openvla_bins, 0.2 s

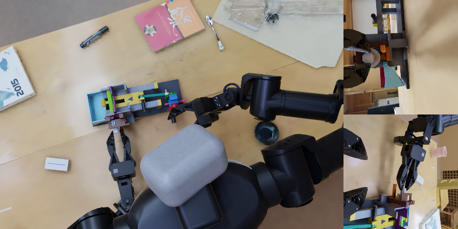R 4 42 1253, -74 38 55, -35 -92 15, 55. L -194 67 1310, -22 -89 40, -98 19 -12, 21. Camera 1403, 0 -16 -99

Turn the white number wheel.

128 128 128 128 128 128 151 129 130 127 128 128 128 98
